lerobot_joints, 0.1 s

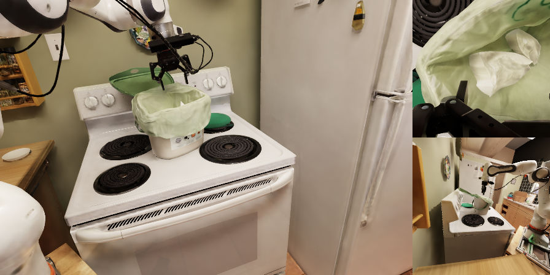R joints 13 13 6 -86 -6 105 -35, 631 179 253, 8 -7 -99, -80 59 -10, 88. Camera 17 -455 438, 70 58 -42, 60 -79 -9
{"j1.pos": 12.9, "j2.pos": 13.1, "j3.pos": 5.6, "j4.pos": -86.5, "j5.pos": -6.4, "j6.pos": 105.1, "j7.pos": -34.6, "grip.pos": 100}

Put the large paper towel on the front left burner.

{"j1.pos": 14.9, "j2.pos": 17.8, "j3.pos": 5.2, "j4.pos": -84.9, "j5.pos": -9.0, "j6.pos": 108.6, "j7.pos": -27.1, "grip.pos": 100}
